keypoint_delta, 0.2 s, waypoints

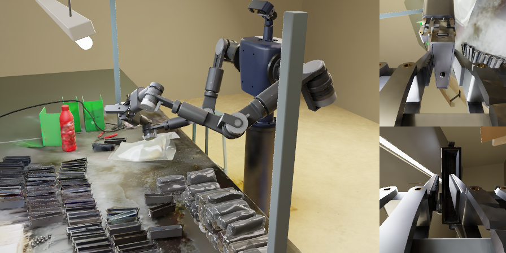R -322 574 1816, -28 -50 -82, 4 85 -53, 17. L -287 569 1785, -48 48 73, 4 85 -53, 28. Camera 956, 0 34 94, 100 0 0

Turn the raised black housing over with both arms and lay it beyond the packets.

R505509515501498501501505497 L500500500500495503500504497
